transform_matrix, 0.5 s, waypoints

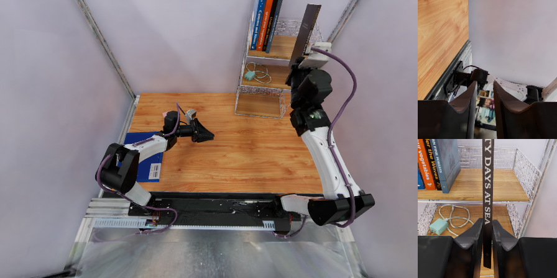R 425 -298 483, 97 -18 18, -19 -98 5, 8. L 299 16 197, 20 -96 -20, 6 -20 98, 15. Camera -114 11 864, 51 2 -86, 2 -100 -1
right matrix: -0.166 -0.194 0.967 0.425 0.082 -0.980 -0.183 -0.298 0.983 0.049 0.178 0.483; gripper: 0.008
left matrix: 0.978 0.059 0.202 0.299 0.210 -0.196 -0.958 0.016 -0.017 0.979 -0.204 0.197; gripper: 0.015

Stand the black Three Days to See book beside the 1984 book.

right matrix: -0.272 -0.161 0.949 0.430 0.057 -0.987 -0.151 -0.295 0.961 0.013 0.277 0.521; gripper: 0.000
